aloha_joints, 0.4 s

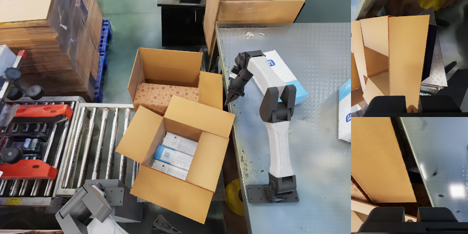R joints 8 147 134 -85 -22 26, 407 -210 370, -18 36 -92, -37 -89 -27, 0. L joints -129 110 73 -69 -41 -28, -82 99 387, 63 -26 -73, -70 20 -68, 0. Camera -122 46 1212, 48 -1 -88, -2 -100 0
[-2.254, 1.912, 1.277, -1.201, -0.712, -0.484, 0.00, 0.138, 2.565, 2.340, -1.492, -0.392, 0.456, 0.00]

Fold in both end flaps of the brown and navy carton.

[-2.254, 1.912, 1.277, -1.201, -0.712, -0.484, 0.00, 0.133, 2.572, 2.330, -1.494, -0.400, 0.450, 0.00]
